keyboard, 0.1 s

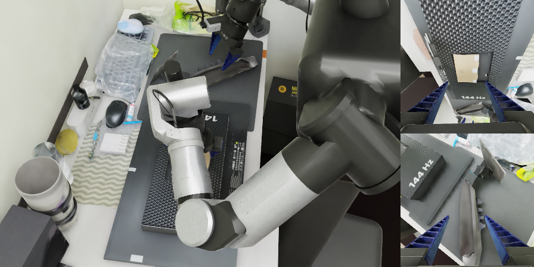R 54 902 980, -44 86 -27, -43 6 90, 87. L -17 880 600, 9 99 13, -98 6 20, 92. Camera 993, 0 80 60, 100 0 0

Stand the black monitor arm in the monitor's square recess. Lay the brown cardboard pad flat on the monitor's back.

R> x1 L> a1 s1 x1
